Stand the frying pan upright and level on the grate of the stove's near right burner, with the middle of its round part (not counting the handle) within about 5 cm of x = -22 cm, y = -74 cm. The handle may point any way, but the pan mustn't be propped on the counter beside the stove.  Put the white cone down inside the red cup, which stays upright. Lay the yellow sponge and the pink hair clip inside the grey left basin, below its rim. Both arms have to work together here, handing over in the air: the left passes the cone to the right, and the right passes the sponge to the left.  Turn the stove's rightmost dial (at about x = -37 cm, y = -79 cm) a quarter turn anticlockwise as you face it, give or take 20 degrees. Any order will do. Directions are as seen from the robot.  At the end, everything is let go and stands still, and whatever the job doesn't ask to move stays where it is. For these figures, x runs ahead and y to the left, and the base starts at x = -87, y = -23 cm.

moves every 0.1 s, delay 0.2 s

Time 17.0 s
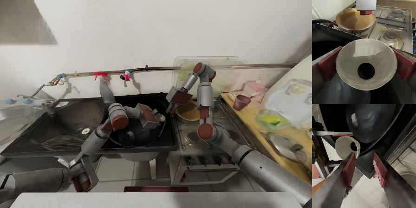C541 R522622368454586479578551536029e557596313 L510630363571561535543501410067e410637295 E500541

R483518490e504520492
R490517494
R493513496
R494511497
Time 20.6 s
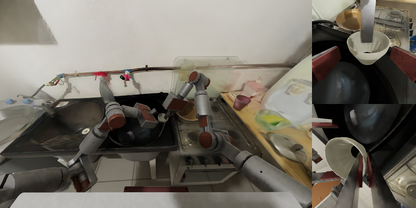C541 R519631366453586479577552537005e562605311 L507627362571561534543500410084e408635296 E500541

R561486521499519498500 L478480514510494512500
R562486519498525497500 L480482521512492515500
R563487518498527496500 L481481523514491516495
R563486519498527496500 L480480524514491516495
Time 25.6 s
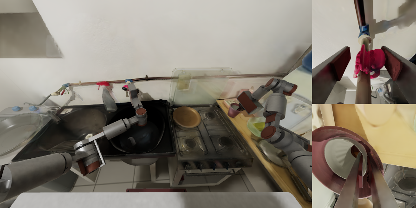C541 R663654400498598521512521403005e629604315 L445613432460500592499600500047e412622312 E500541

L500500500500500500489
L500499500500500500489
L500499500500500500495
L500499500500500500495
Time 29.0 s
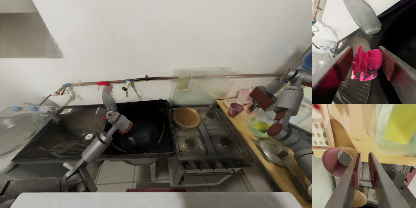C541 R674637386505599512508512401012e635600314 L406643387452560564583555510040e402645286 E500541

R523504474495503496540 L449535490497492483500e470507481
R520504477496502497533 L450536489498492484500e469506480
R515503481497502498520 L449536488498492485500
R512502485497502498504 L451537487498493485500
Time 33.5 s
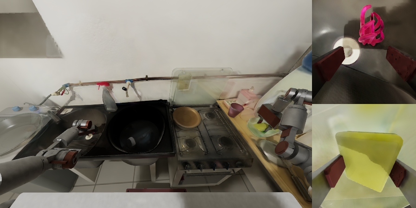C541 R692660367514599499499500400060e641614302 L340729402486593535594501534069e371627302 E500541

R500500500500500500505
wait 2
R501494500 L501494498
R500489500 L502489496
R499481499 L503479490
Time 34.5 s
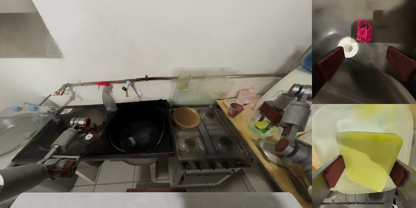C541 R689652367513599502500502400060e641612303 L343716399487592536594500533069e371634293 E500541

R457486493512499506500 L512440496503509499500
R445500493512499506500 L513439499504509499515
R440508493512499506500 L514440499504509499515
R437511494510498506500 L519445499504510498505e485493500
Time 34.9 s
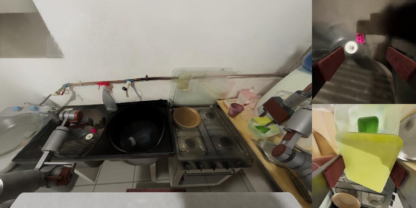C541 R674641364505597522500522403060e635621298 L348688396494591541598497521079e367637287 E500541

R437510495510498505500 L524451499504511498500e487493501
R436509498508497505500 L531460498504512499500
R436508500506496506500e453518493 L537466498504512498500
R437506503503494506500e455510499 L546476498505513498500
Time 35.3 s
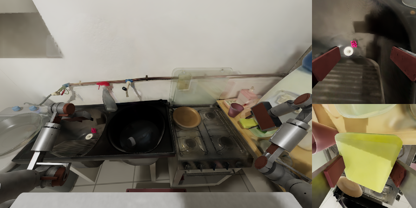C541 R648645362497593536500536407060e619633293 L358667395503588547600494505084e364636287 E500541

R436506505501494506500 L552482499506514498500
R437505507499494506500 L559490498505515497500
R437504508498493506500 L563495497505515497500
R437503509498492506500 L565497497506515498500
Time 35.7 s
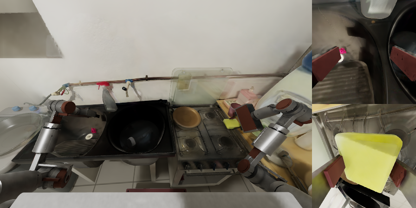C541 R621647364485591538504539408060e602638292 L379658395516584552598491484084e368638286 E500541

R436504509499492506500 L565497497506515498500
R437504509499493505500 L564496495505515497500
R437503509498493505500 L564494494505515497500
R436503509498492506500e464491503 L564493492506515498500
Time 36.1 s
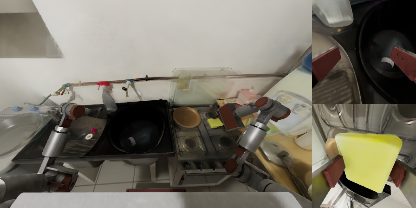C541 R595649368474591533511537408060e587637293 L407657393530579553592491462084e375641285 E500541

R436503509498492506500 L563492491506515498500
R437503509498493506500 L563491489505514498500
R437503509498493506500 L562490487505514498500
R437503509498492506500 L562489485505514497500
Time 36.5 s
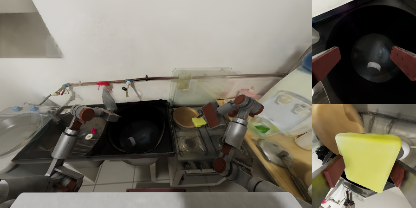C541 R572651372464589528517535408060e575634293 L430654390543574552582492444084e382643285 E500541

R436503509498492505500e484493502 L561489484505514497500
R437503509499493505500e488493502 L561488482505514498500
R439503509499492505500 L560487481505513498500
R438503508498493506500 L560485481505513498500
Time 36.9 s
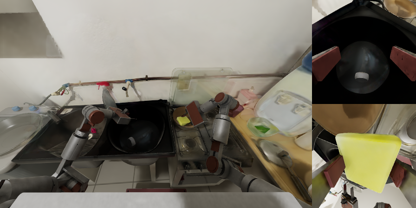C541 R542653377453586520525535409060e564630294 L460649383557568546567495426084e391644286 E500541

R439502508498493506500 L559486481505513498500e515496509
R449501507499494505500e497491509 L550488484504511498500e509495509
R459501506499495504500e504494510 L540490487503509499500
R474502504499496502500 L526493491502506499500
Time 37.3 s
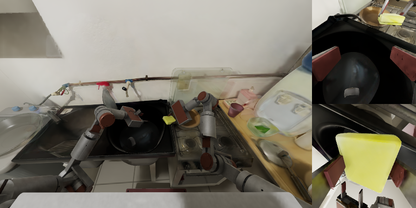C541 R516654380444582512531535412060e558625296 L484644375567563539552499414084e398643288 E500541

R484500503 L516496494502504499500
R493499501 L507498498e496497504
Re507502502 L502499500e495497504
Re507503502
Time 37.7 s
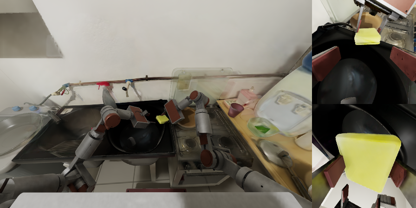C541 R510655382442581510533534412060e559623299 L492641372570561536545501411084e400642290 E500541

hold
hold
hold
hold
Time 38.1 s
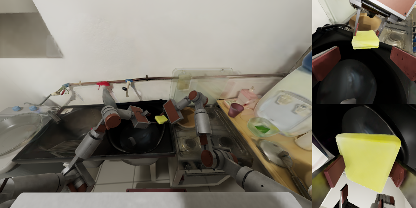C541 R508654381442581510534535412060e559624299 L492641372570561536545501411084e399642291 E500541

hold
L504503502
L509506504
L516510508
L521513511e505494508
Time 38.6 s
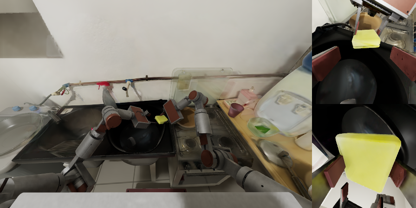C541 R508654381442581510533535412060e559624299 L493643373570562536546500411084e400642291 E500541

L520514510e502494509
L517513508
L513510506
L510508505
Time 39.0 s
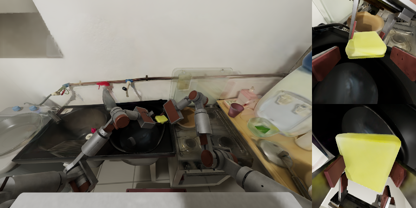C541 R508654381442581510533535412060e559624299 L501648376570562536545500411084e402640293 E500541

L505504503e496496506
Le493496506
hold
hold
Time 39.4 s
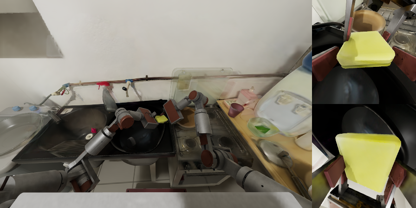C541 R508654381442581510533535412060e559624299 L505651378570562536545501411084e403639294 E500541

L500500500500500500495
L500500500500500500495
L500500500500499500489
L500500500500500500489
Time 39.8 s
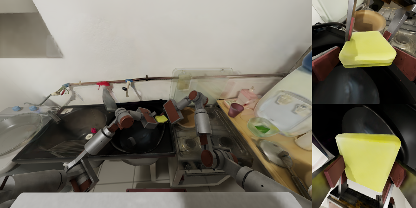C541 R508654381442581510533535412059e559624299 L504651378570562536545501411080e403639295 E500541

L500500500500500500489
L500500500500500500489
L500500500500500500489
L500499500500500500489
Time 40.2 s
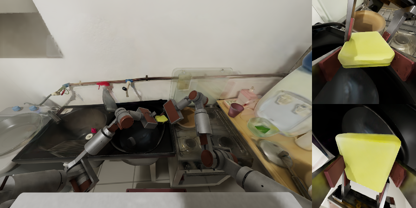C541 R508654381442581510533535412059e559624299 L505651378570561536546500411063e403639295 E500541

L500499500500500500489
L500500500500500500489
L500500500500500500495
L500500500500500500495
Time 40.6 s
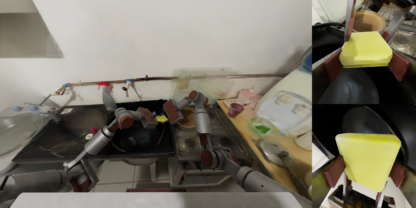C541 R508654381442581510533535412059e559624299 L505651378570561536546500411059e403639295 E500541

L500500500500500500495
L500500500500500500505
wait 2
R500500500500500500525
R500500500500500500525
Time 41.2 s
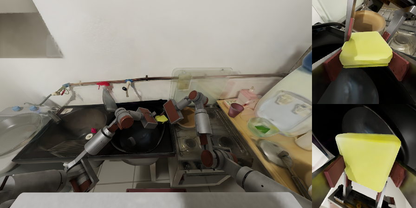C541 R508654381442581510533535412059e559624299 L505651378570561536546500411059e403639295 E500541

R500500500500500500511
hold
hold
hold
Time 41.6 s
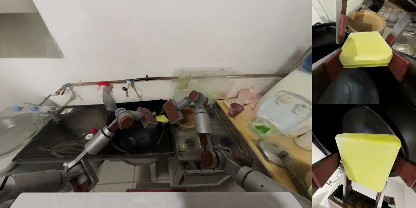C541 R508654381442581510533535412083e560624299 L505651378570561536546500411059e402639295 E500541

R503500501 L496497497
R505500503 L491495495
R508501504 L480491489
R509501504e517503506 L471487484
R510501504e520504506 L458491489498496501500e468503494
R511502505 L448494496497493501500e465502492
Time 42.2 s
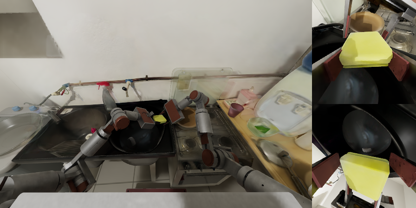C541 R511654382442581510533535412083e561624300 L499647375570561537545501411059e398640293 E500541

R511502504 L442502508496489502500
R511501503 L441510518495486503500
R518502502503500499500 L441513521495485503500
R524503501505501498500e519514493 L440512521495484502500
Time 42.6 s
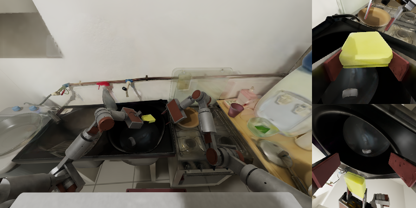C541 R515655384442581510533535412083e567625301 L477646376564564542557497418059e385641290 E500541

R533506499507502497500e524520488 L440512520494484502500
R540507499509501497500 L440511520494485502500
R545509498510502496495 L440509517495484503500
R548509498511502496495 L439509514494483503500
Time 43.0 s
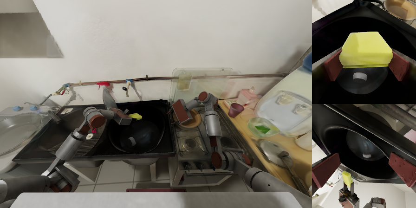C541 R529656385445581520534543416083e576632297 L449652386550570551576492436059e377641287 E500541

R550509498511502496489 L439508510494483503500
R551509498510502496489 L438506507494483503500
R550509498510502496489 L438505503494482503500
R550508498511503496489 L437504501494482503500
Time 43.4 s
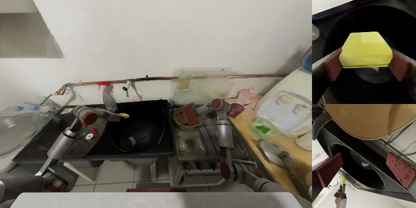C541 R546659384450580532535553422073e585640289 L426655390535576554589491455059e371640286 E500541

R550508498511503496489 L437503497493482503500
R550509497510502496489e518513473 L436502494493481503500
R546508497510502496489e514511475 L437503493494481503500
R541507498509502496489 L437505492494481503500
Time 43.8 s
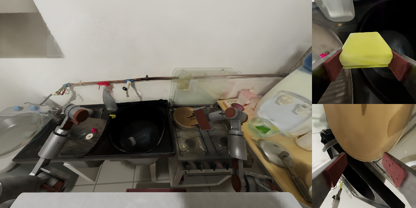C541 R570663383457576548537564432055e596647277 L396657390515583553599492485059e365639284 E500541

R533506498507502497489 L440511490494483502500
R526504498505502498489 L443515489495485502500
R517503499503501499489 L445522487495487502500
R511502500502500499489 L446528486495488502500
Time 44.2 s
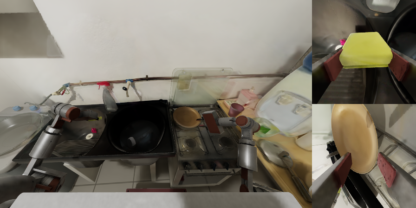C541 R584665382462572558538569438039e601650269 L370661386499588548599495512059e360638281 E500541

R505500500501500500491 L449533485496489502500
R501500499501500500495 L452535485497491501500
L460531486497493501500
L467526488497494501500
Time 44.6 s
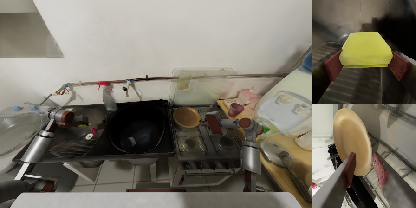C541 R587666382462571559538570440028e603651267 L351672381490590542596498526059e355638276 E500541

L478517492499496501500
L486510495499497500500
L494504498
hold
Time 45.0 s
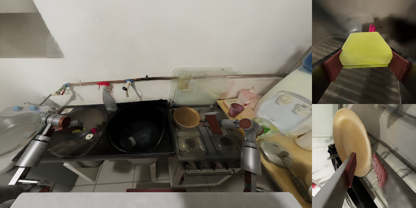C541 R587666382462571559538570440027e603651267 L339682377486591538594500534059e353639271 E500541

hold
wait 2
R498502500 L497504501
R496505499 L494508503
R491511496 L488518506
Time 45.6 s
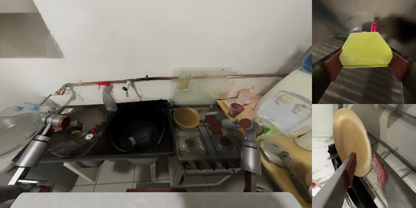C541 R587666382462571560538570440027e602652266 L337683377486592538594500535059e352639271 E500541

R487516495 L483525509
R488515498 L478535511
R492512503 L474543514
R494510506 L479547514
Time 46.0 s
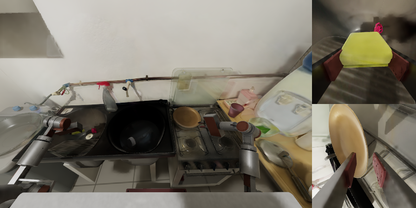C541 R584671381463571560538570440027e601652263 L331694380486592538594500535059e352638272 E500541

R494509507 L485548513
R495509507 L491540510
R495509507 L495530507
R495508506 L498521504
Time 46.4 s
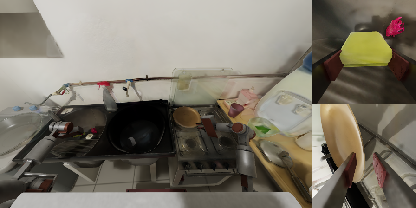C541 R582676383463571560538570440027e599653263 L323712385485592537594501535059e352636276 E500541

R496506505 L500516502
R498503503 L501513501
L501511500
L500506500
